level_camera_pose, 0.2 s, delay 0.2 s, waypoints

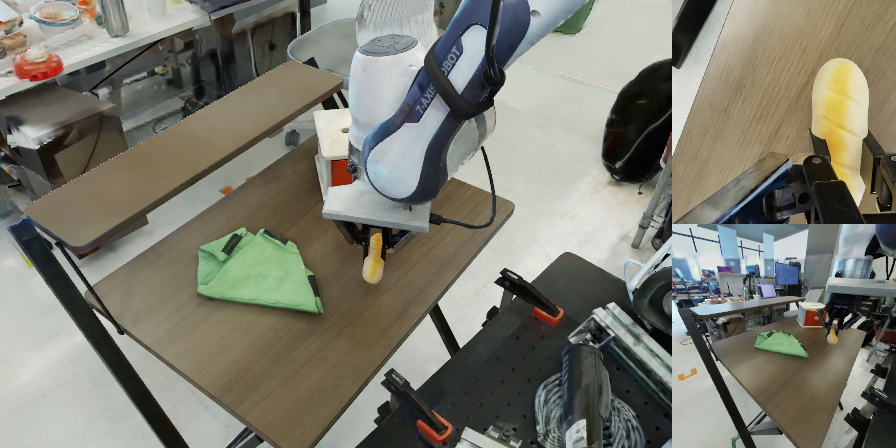R 58 648 666, 0 100 1, -98 0 19, 22. Camera 714, 0 66 75, 100 0 0
R514662416500600501402500519022

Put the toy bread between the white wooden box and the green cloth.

R505662429500600500402500522000
